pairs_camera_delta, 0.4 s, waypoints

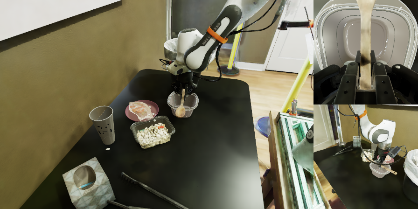R 140 -35 958, 3 79 61, -98 -10 19, 16. Camera 654, -4 -79 -61

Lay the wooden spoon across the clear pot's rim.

grip=+26
